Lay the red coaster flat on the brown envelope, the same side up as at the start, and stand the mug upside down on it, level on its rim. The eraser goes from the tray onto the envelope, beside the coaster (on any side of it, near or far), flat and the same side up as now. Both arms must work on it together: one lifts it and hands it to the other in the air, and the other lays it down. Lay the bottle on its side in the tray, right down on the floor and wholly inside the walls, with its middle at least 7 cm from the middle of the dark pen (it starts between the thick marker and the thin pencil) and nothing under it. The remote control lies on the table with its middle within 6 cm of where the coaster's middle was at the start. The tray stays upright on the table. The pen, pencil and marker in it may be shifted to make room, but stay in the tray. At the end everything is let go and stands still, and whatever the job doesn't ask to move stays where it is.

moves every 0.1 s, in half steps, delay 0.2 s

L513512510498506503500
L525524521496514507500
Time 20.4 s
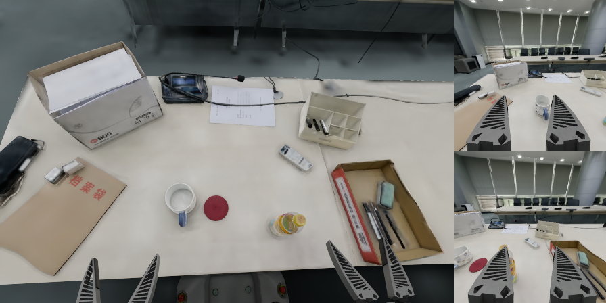C565 R583626251496536593600501504119e573576089 L453624242493535593600502506119e462573079

L538538530491522511500
L544542536490524513500
L535532531494518510500
L537532532494520510500
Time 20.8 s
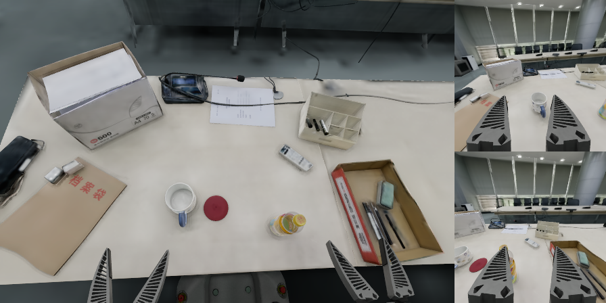C565 R583626251496536593600501504119e573576089 L458630246501539592600507496119e456579083

L544540536490524513500
L538534535491522511500
L537532537493524512493
L540540539492528514493
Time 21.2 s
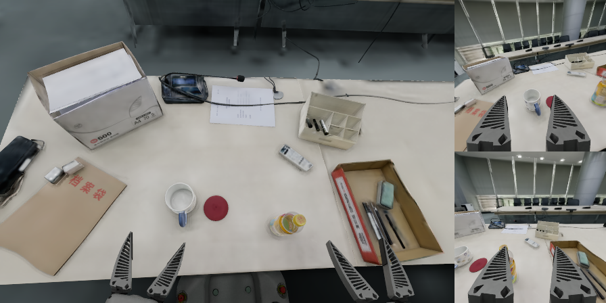C565 R583626251496536593600501504119e573576089 L466637252511544589597514481119e446590093

L531530531494520510500
L529528534493522512500
L538538539490530513500
L523522533494520510500
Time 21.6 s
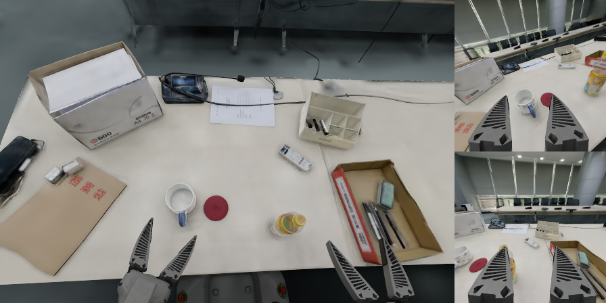C565 R583626251496536593600501504119e573576089 L473644258522550584592519465112e435597105

L521518532494520510493
L532530536490530510493
L532532545488534514494
L528526548489534515500
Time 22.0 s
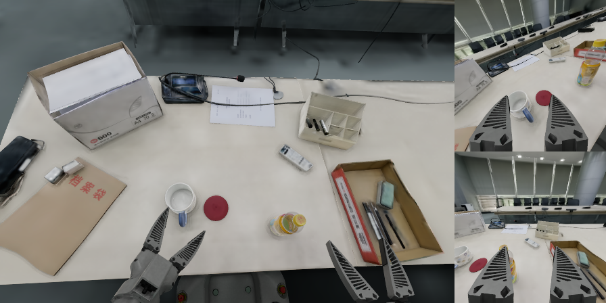C565 R583626251496536593600501504119e573576089 L481651265534558574581522445104e424601125

L527522547488532514500
L523522545485532515500
L521520544482528515500
L517516544481526517500
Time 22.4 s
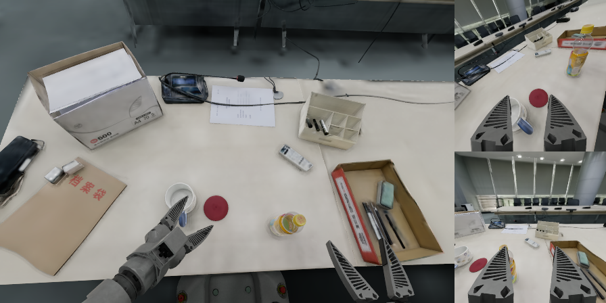C565 R583626251496536593600501504119e573576089 L488658271544567560565522427103e414600147

L514512540479522518500
L513508539479518518500
L511504538479514521500
L511504538478514522500
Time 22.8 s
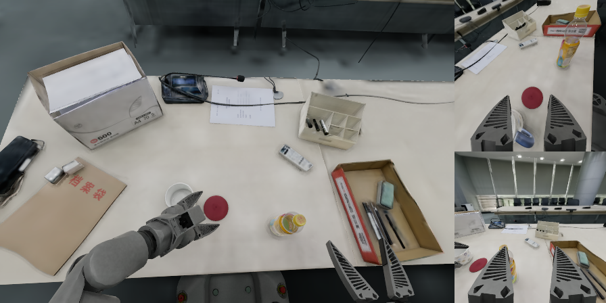C565 R583626251496536593600501504119e573576089 L496666274545582535546512412103e412592178

L514510537481512522500
L512514541485510519500
L509506528491506511500
L504506525499502506500
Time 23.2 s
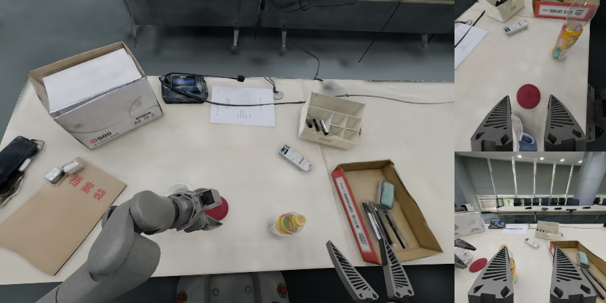C565 R583626251496536593600501504119e573576089 L498672276536592517536503407103e417585200

L501520510497500505500e512486523
L504526505e510486519
L503514511499502502500
L503512506
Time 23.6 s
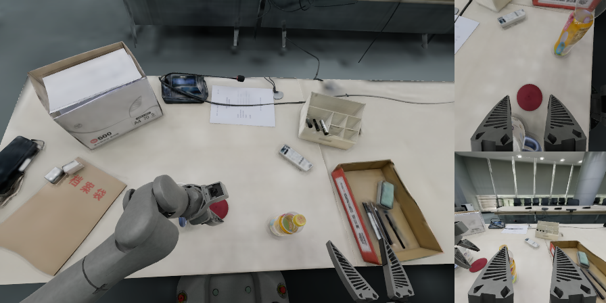C565 R583626251496536593600501504119e573576089 L499675278531594513534501406103e422582208

L505510503
L505512498499502502500
L504514497
L503510504
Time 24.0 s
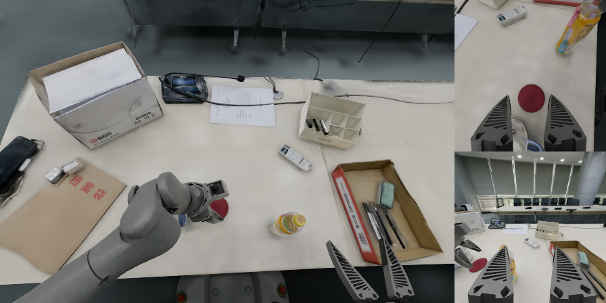C565 R583626251496536593600501504119e573576089 L500678279531594512533501406103e423581210

L499510506499500502500
L501508503e504492509
L503502504
L500498504
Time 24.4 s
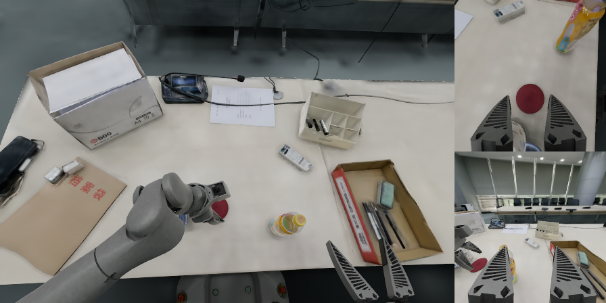C565 R583626251496536593600501504119e573576089 L500680279530595511533500406103e424581211

hold
hold
hold
hold
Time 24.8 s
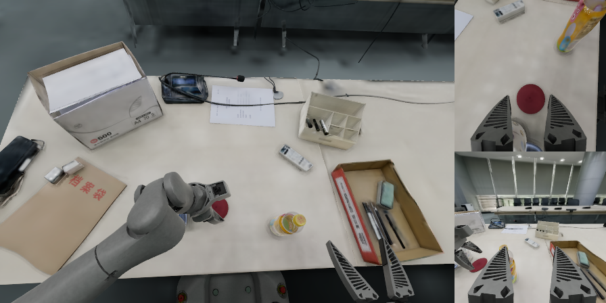C565 R583626251496536593600501504119e573576089 L500680279529595511533501406103e425580212

L500504500
L500508500
L501512498
L505514496
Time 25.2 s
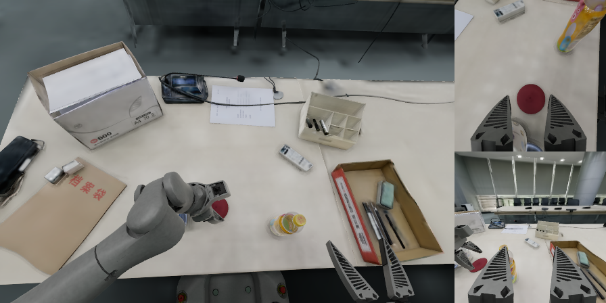C565 R583626251496536593600501504119e573576089 L500681280529595511533501406103e425580212

L505516496
L505514496
L503514495
L502514497
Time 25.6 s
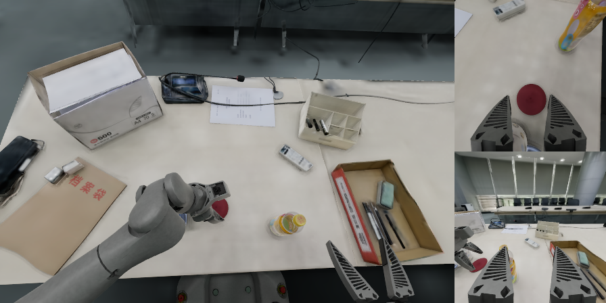C565 R583626251496536593600501504119e573576089 L500683280529595511533501406103e425581212

L502516497
L502514497
L502514497
L501514498
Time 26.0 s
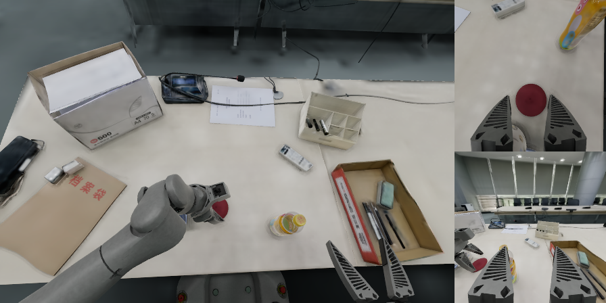C565 R583626251496536593600501504119e573576089 L500685279530595511533501406103e426582211

L501512498
L501510498
L501510498
L501510498
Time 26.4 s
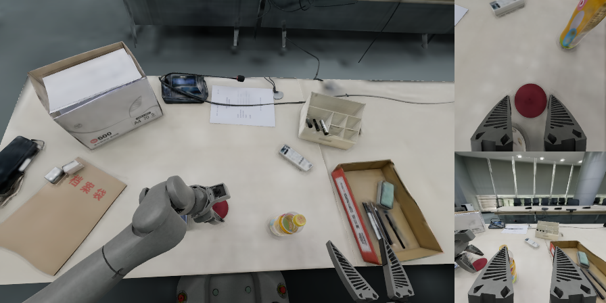C565 R583626251496536593600501504119e573576089 L500687279530595511533500406103e426583211

L500508500
L500506500
L500506500
L500506500
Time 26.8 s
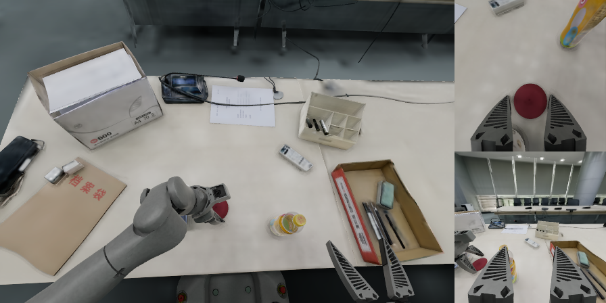C565 R583626251496536593600501504119e573576089 L500688279530595511533500406103e426583211

L498506499
L498506499
L498506499
L497506501
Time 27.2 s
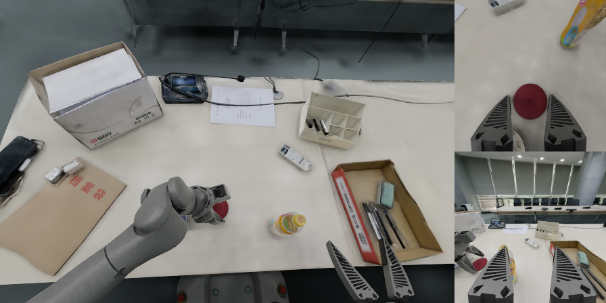C565 R583626251496536593600501504119e573576089 L501688279530595511533500406103e426584211

L499506502
L500506500
L500506500
L500500500
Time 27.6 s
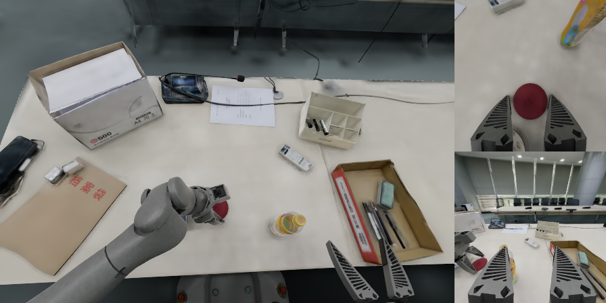C565 R583626251496536593600501504119e573576089 L500689279530595511533500406103e426584211

hold
L498498499
L498500499
L498500499
L498502499500500500492
L498502499500500500493
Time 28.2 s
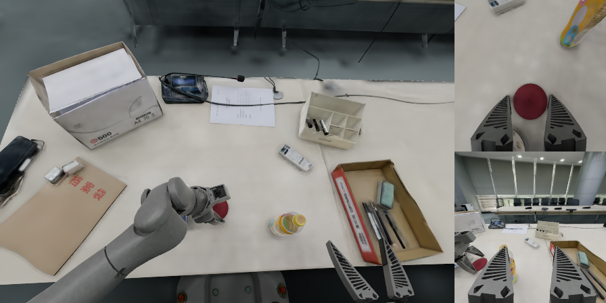C565 R583626251496536593600501504119e573576089 L501689279530595511533500406103e426584211

L498502499500500500472
L500502500500500500476
L502504497498500499485
L502504497498500499485
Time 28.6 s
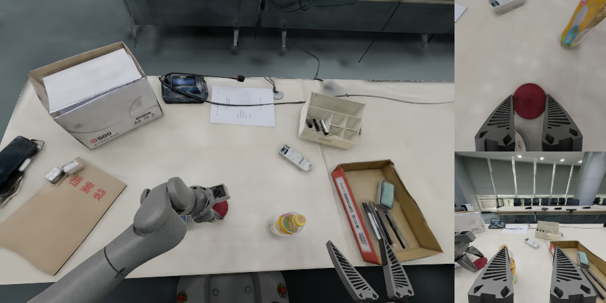C565 R583626251496536593600501504119e573576089 L500689280530595511533501406085e426584211

L502504497500500500485
L502504497
L500504496
L500502496
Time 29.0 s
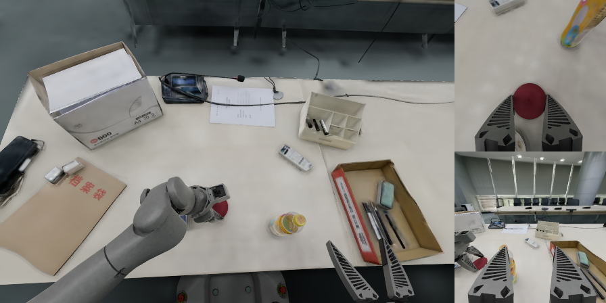C565 R583626251496536593600501504119e573576089 L500689280530595511533501406085e426584211

L502504497
L502504497
L500504496
L500502496
L502502497
L500478496
L498452495
L493414492502504497490
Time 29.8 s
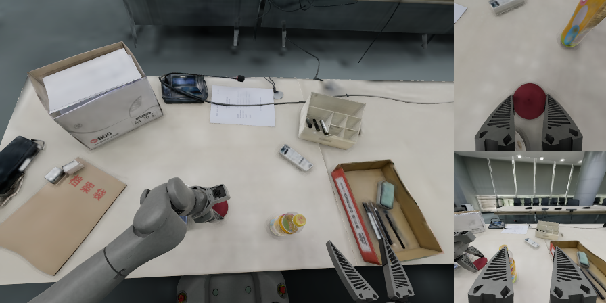C565 R583626251496536593600501504119e573576089 L500688279530595511533501406085e426583210

L490392485503506495490
L478396478503506495490
L471408475504504493490
L451438473503498495490
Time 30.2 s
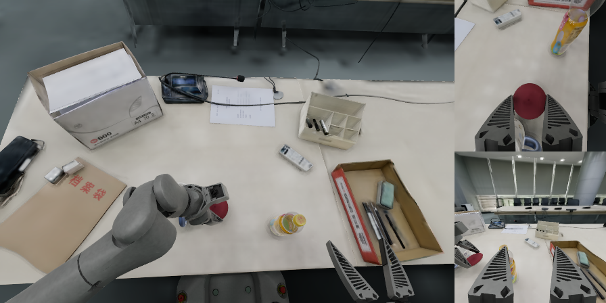C565 R583626251496536593600501504119e573576089 L499672276532594511530501405085e419578208

L437466469499490497490
L431480468497488498490e453468449
L429490472496486500490e458468449
L420494483499484502490
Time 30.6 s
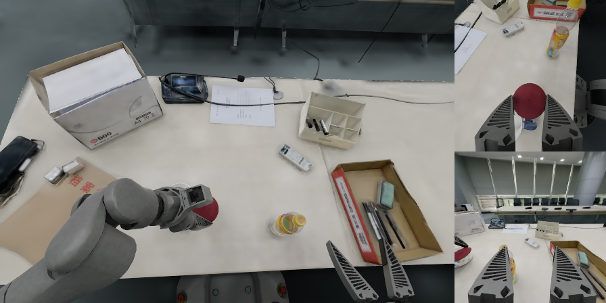C565 R583626251496536593600501504119e573576089 L490660272536592514533502406085e409572200

L423502478497482501490
L446508477496488500490
L448512478496488500490
L439506482497484501490
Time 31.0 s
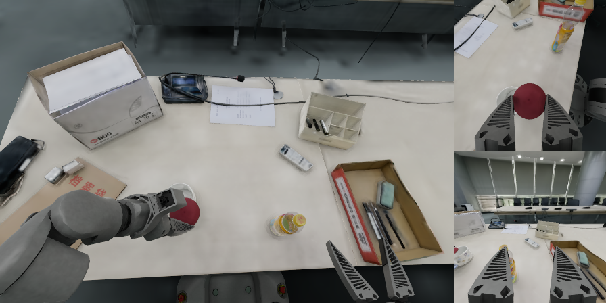C565 R583626251496536593600501504119e573576089 L474658268534593517544501410085e402567189

L428512478496482500490
L450514479496486500490
L448516482496486500490
L439514482496484500490
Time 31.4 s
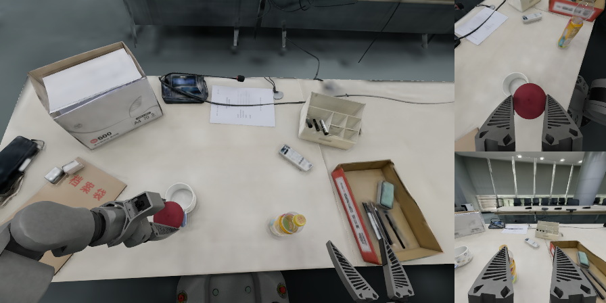C565 R583626251496536593600501504119e573576089 L463659266532593520553500415085e399564181

L426518481496482500490
L449516481496486500490
L449518481496486500490
L439514482496484500490
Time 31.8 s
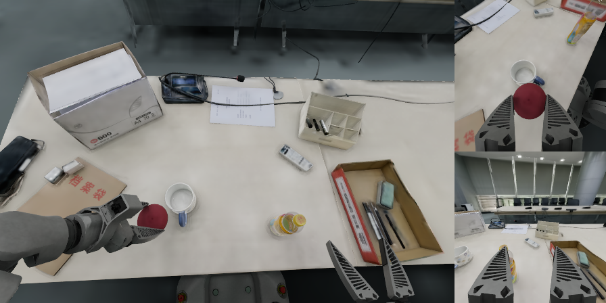C565 R583626251496536593600501504119e573576089 L452660265530593522561499421085e397562174

L427518480496482500490
L451516482496486500490
L450520479496488500490
L441514483497484498490
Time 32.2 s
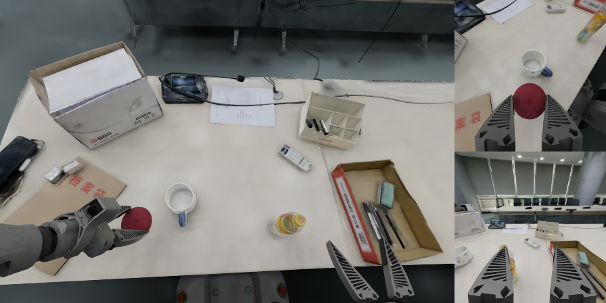C565 R583626251496536593600501504119e573576089 L440662263527593523570498428085e396559168

L428520478496482500490e499514465
L453520478496488500490e500524475
L457524474496486500490
L440518480497484501490
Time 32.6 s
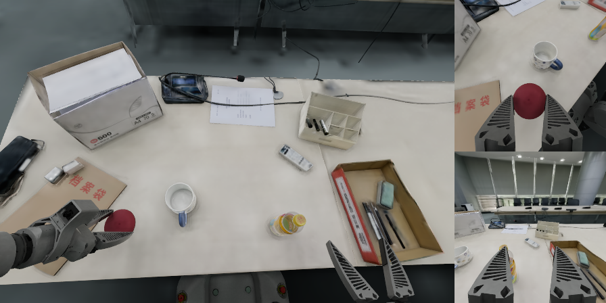C565 R583626251496536593600501504119e573576089 L428663261524594525577497436085e395558163

L426522477496482500490
L451518482498488499490
L451516484497488501490e502516480
L440518480497486501490
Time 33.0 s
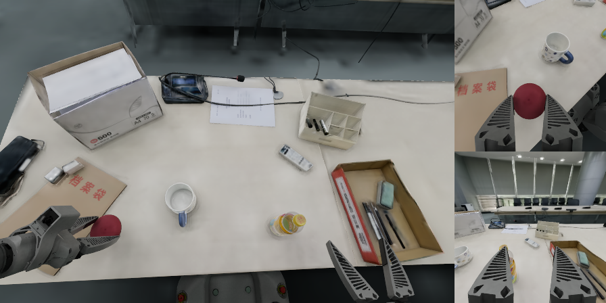C565 R583626251496536593600501504119e573576089 L416666258522594526583496444085e395560159

L432514483500484500490
L452516483500490500490
L453518481497490501490
L441516483499488502490
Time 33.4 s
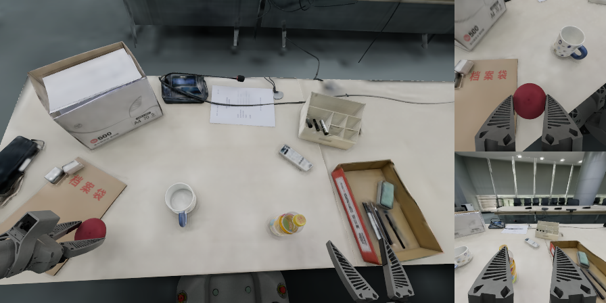C565 R583626251496536593600501504119e573576089 L403669254518594528588497453085e395562154

L429516483501486503490e503516483
L451514484500490500490
L458516486500490500490
L442520486501488503490
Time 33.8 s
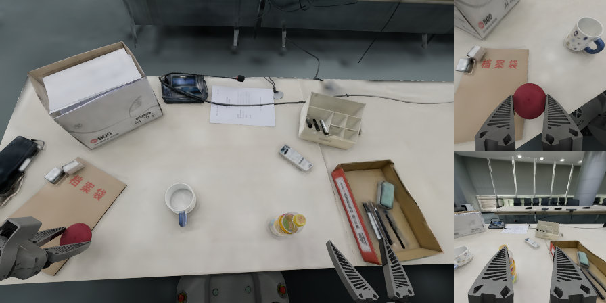C565 R583626251496536593600501504119e573576089 L393671252514595529591498459085e396564152

L430526482501486503490
L450518488500490500490
L459520491500492500490
L462524495501492503490
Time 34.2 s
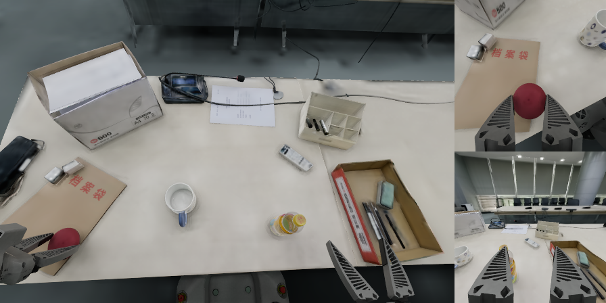C565 R583626251496536593600501504119e573576089 L381676248511595529595499468085e396566151

L461524496501492503490
L469520499502494501490
L471512502e504516500
L483508502502496501490
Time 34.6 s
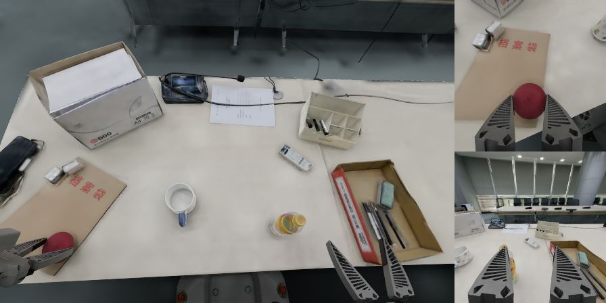C565 R583626251496536593600501504119e573576089 L375680246509595529596500472085e396567151

L495508504
L496512503
L492512502
L493508505
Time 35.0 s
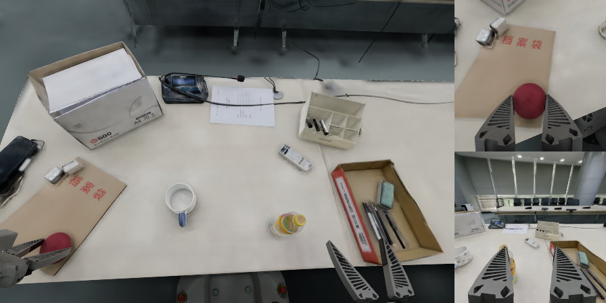C565 R583626251496536593600501504119e573576089 L372683245508595530596500474085e397570151

L493508505
L493508505
L493508505
L495506504
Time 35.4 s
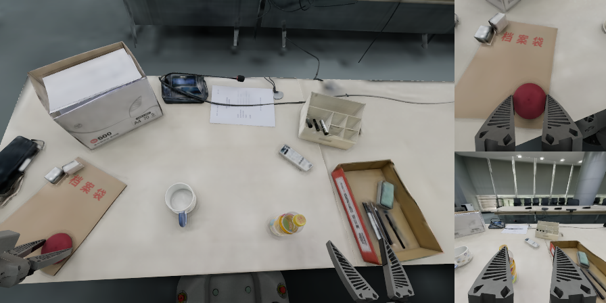C565 R583626251496536593600501504119e573576089 L371685245508595530596500474085e397571152

L497502505502498501516
L497498505502498501516
L498498503502500501513
hold
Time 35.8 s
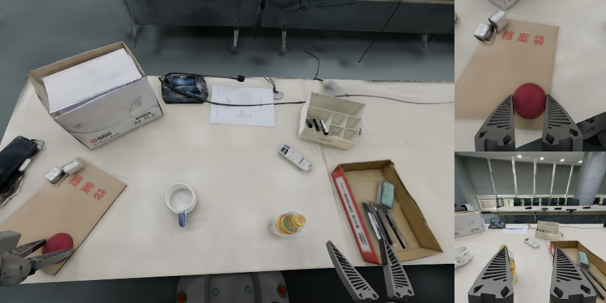C565 R583626251496536593600501504119e573576089 L371687245508595530597500474092e397571152

hold
L498498503
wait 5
R514508503 L505476503
R527516506499502502500 L511452504503504499500
R527520508 L534448505507512499500
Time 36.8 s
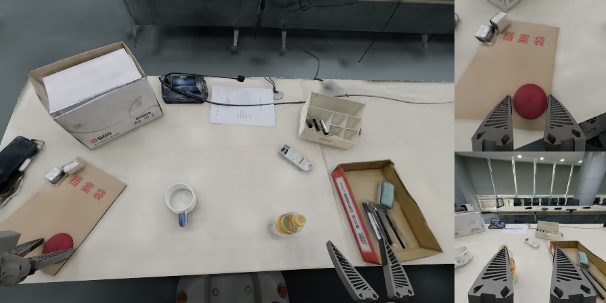C565 R583626251496536593600501504119e573576089 L370685246507595531597501474099e397571151

R527520508500502504500 L554458505508518498500
R526518507 L564468504508520498500
R531522510498502503500e516524511 L566474509511522497500
R537526512498504503500e520528513 L571480512513524498500
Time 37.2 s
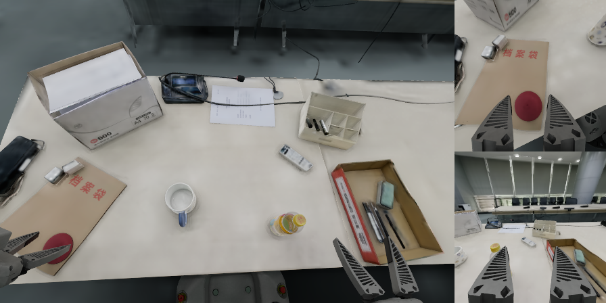C565 R590630252497536593600503502119e573581091 L375674250509593537594504466099e397568146

R535524511 L563486510512522500500
R543526510499506502492 L565486511513522498500
R545528514498506503492 L569486516514524499500
R536524513497504505500 L561488513512522500500
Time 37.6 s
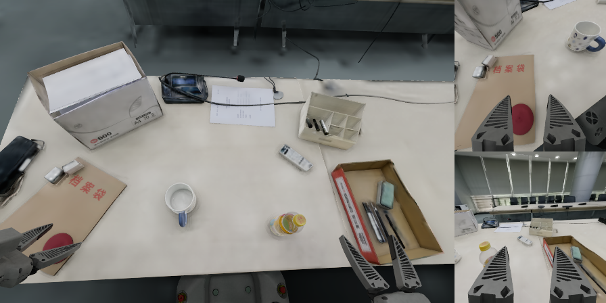C565 R597634254499537593600504500117e576586094 L388669254515589544588508453099e398569140

R533522514497504505495 L560486515512522500500
R538526514497504505495 L564482517514522499500
R536526513497504505500 L563484514514522499500
R535524515495506504493 L563484514513522501500
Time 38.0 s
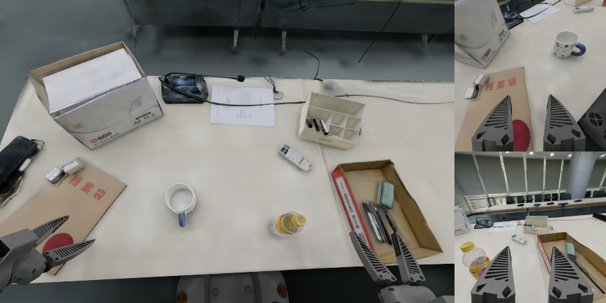C565 R606639256502539592600507495106e577592098 L400665258522584549579514441099e399570137

R537524516493506505493 L568482517513522501500
R540524515493508505500 L568482517513522501500
R542524514494508503495 L566480516515520502495
R544524515494510503495 L568480517515520502495
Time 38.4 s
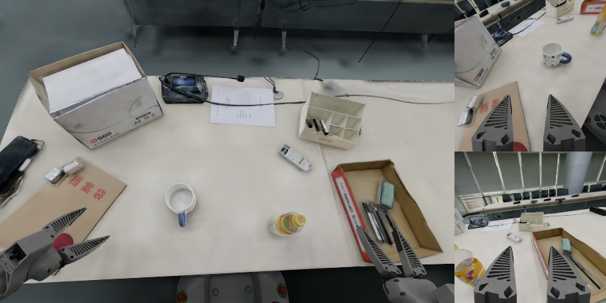C565 R613644259504543590599510491097e579598103 L412661262530579554569521431099e400572135

R546524516492510502500 L573480518513522501500
R528514511495506502500 L544486511509514500500
R528514511495506502493 L542482514511512501500
R539522512492510502493 L557480516513516501500
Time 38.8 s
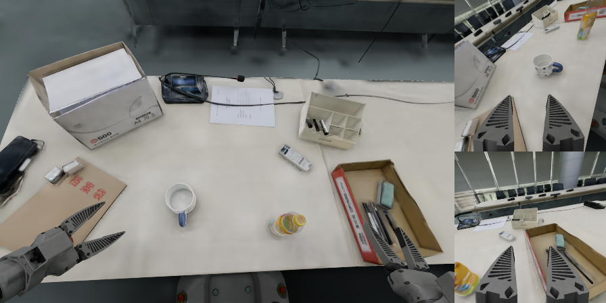C565 R621649261507547588598512485091e581604109 L425657265537574557559528424094e400573134

R546524516490512501500 L573476518515522502500
R529514514495506502500 L545482514509514500500
R529514514494506499496 L545480514511514501492
R538522514489510499500 L557476516514518503492
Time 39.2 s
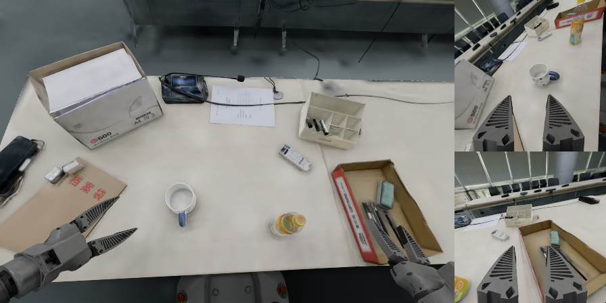C565 R627653263512552585597512479083e583608115 L435653268542569558550536421094e400574135

R544522515489512499500 L566472516515522502500
R545522518489512499500 L567470519517522503500
R548524520488512498500 L564470520518522505500
R543520522489510499500 L561472518516522504500
